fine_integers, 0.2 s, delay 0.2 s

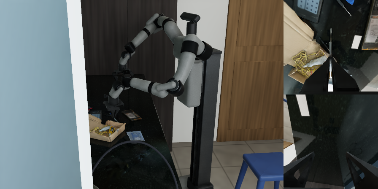R 291 -381 128, -3 0 -100, 100 0 -3, 90. L 479 14 62, 0 -14 -99, -100 -9 1, 4. Camera 935 1691 827, -33 -88 -34, -94 35 0
29146,-38104,12840,-22114,-22037,273,8965,47864,1353,6237,22382,-20440,1485,431

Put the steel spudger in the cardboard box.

29133,-38106,12821,-22116,-22036,299,8939,52906,8606,6590,18046,-24296,1227,0
